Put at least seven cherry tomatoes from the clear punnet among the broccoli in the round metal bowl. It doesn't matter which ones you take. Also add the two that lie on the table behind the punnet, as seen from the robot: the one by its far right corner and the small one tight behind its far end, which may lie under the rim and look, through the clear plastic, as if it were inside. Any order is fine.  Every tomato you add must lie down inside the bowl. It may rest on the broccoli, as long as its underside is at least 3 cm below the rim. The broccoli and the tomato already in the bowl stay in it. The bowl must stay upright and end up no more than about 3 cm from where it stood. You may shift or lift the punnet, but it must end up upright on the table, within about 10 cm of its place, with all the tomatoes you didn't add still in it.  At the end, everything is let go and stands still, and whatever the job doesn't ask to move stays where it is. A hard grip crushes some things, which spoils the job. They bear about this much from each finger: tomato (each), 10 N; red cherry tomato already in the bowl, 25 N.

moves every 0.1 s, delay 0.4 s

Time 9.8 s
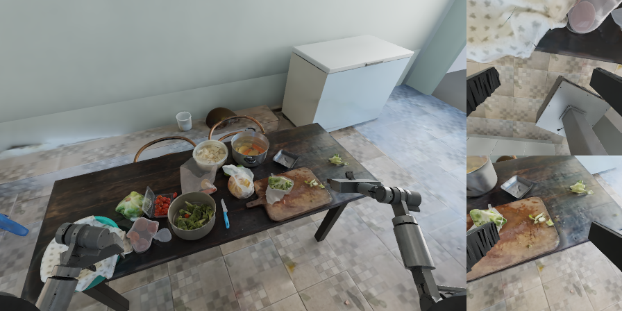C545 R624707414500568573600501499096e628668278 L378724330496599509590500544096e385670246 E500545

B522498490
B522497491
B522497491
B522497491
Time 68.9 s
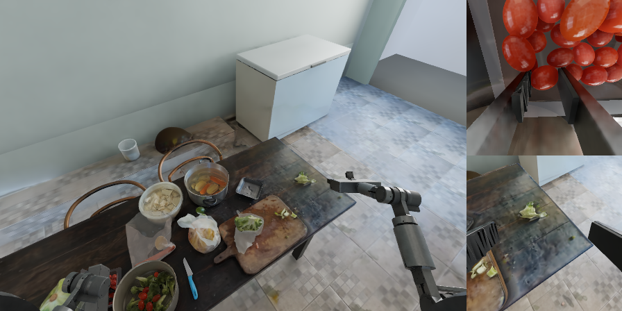C545 R628709416499568573600501500096e634670280 L376770312499599510472490595026e382668227 E500545

L500493499
L501485499
L501479499
L503472499500503500500
L505465499500505500500
L505468499500506500500
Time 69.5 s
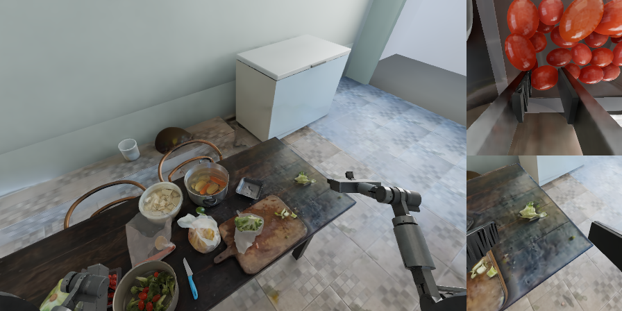C545 R628709416499568573600501500096e634670280 L376766311499599510472490595026e382668226 E500545

L504472499500506500500
L502480500500503500500
L502489500500502500500
L501495501
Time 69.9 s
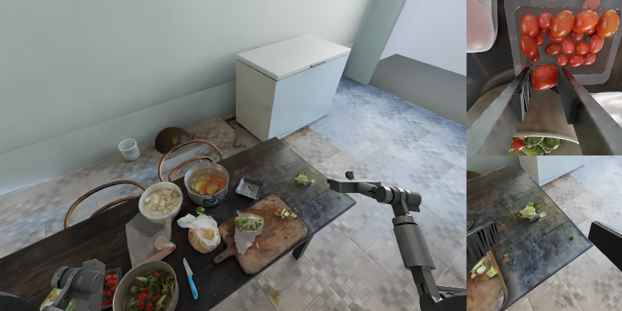C545 R628709416499568573600501500096e634670280 L377752310500600510478490597025e382667223 E500545

Le495500501
hold
hold
hold
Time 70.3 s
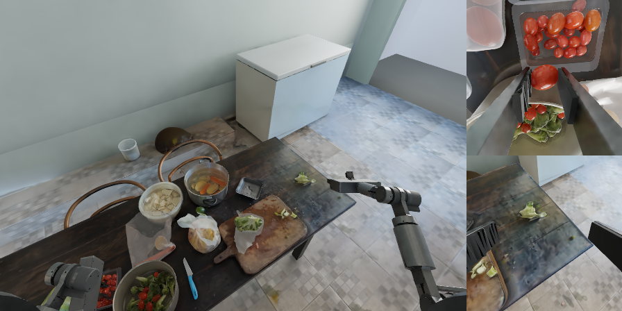C545 R628709416499568573600501500096e634670280 L378747310500600510481490598025e381666222 E500545

hold
L504496499500502501500
L507492498499504501500
L518487497499508500500
L528483497499512500500
L541487493498517500500
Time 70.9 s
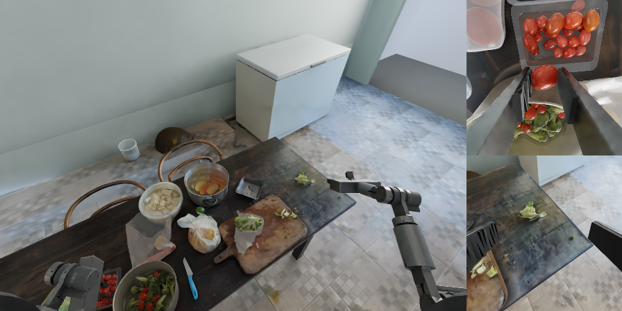C545 R628709416499568573600501500096e634670280 L378746310499600510483490598025e381666222 E500545

L551490491498520501500
L555497490498520501500
L557505491498520500500
L549518492498518501500e503503510
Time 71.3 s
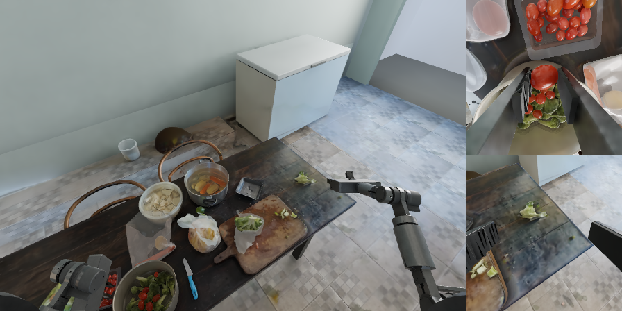C545 R628709416499568573600501500096e634670280 L391740308500600507502493600025e383666223 E500545

L541528493498516501500e498504513
L527531495499512501500
L517531497499509500500
L510526497499506500500
